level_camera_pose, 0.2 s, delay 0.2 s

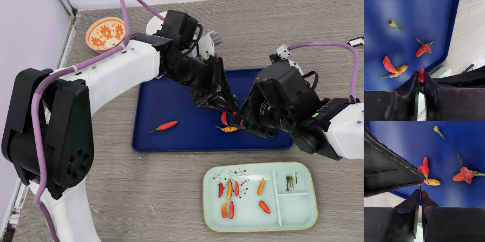R -11 642 333, -48 65 59, 76 64 -9, 4. L -20 641 368, 65 76 3, 76 -64 -6, 7. Camera 704, -18 87 46, 98 20 0
R497661333452565559576564491004 L495660342565576503576436494007

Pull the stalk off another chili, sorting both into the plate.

R499659326452565559576564491000 L494658340565576503576435493006
